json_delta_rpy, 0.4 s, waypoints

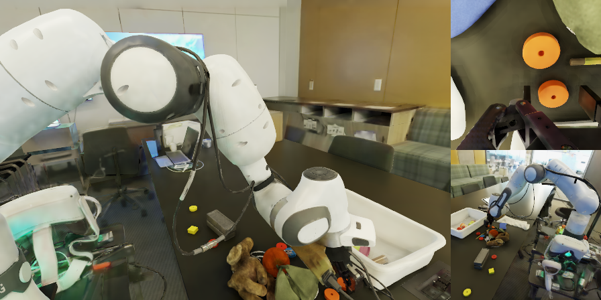R 714 -131 22, 27 -4 -96, 14 99 0, 54. Camera 262 -432 552, 39 87 -30, 91 -42 -6

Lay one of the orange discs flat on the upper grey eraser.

{"arm": {"position": {"x": 9.3, "y": -1.9, "z": -8.3}, "rotation": {"roll": 0.0, "pitch": -0.6, "yaw": 0.0}}}
